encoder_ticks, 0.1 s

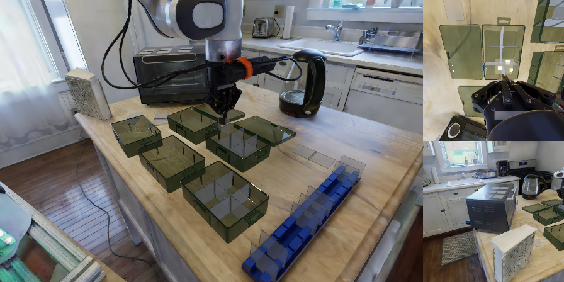R joints -40 19 11 -119 -6 136 -95, 509 -283 87, -2 0 -100, -95 32 2, 2. Camera 9 -560 384, 71 45 -54, 52 -85 -4
1598,2268,2173,700,1975,3597,970,2

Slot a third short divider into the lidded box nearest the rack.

1598,2272,2172,699,1973,3602,971,0
